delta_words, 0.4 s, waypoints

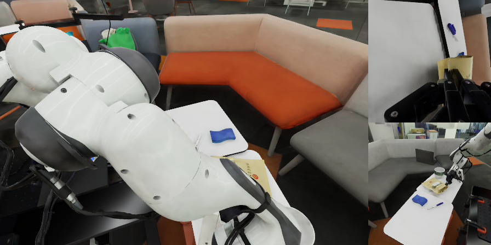R 87 642 328, -18 38 91, 16 -90 41, 7. Camera 699, -4 69 73, 100 5 0

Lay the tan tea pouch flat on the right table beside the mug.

R left 2 down 14 near 7 tipnear 1 ccw 1 tipleft 3 close 3
